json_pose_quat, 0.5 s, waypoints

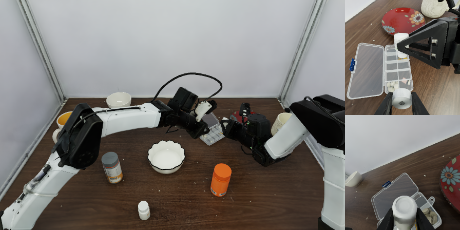R 462 -217 69, 89 38 -27, 21 -83 -51, 28. L 417 -125 84, 38 -66 -64, -87 -50 0, 24. Camera -193 -8 648, 78 1 -63, 1 -100 0
{"right": {"position": [0.462, -0.217, 0.069], "rotation": [0.282, -0.793, 0.061, -0.536], "gripper": 0.028}, "left": {"position": [0.417, -0.125, 0.084], "rotation": [0.209, 0.785, -0.455, 0.366], "gripper": 0.024}}

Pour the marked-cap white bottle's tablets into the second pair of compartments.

{"right": {"position": [0.462, -0.206, 0.121], "rotation": [0.546, -0.698, 0.324, -0.332], "gripper": 0.000}, "left": {"position": [0.431, -0.143, 0.132], "rotation": [0.326, 0.657, -0.377, 0.565], "gripper": 0.000}}
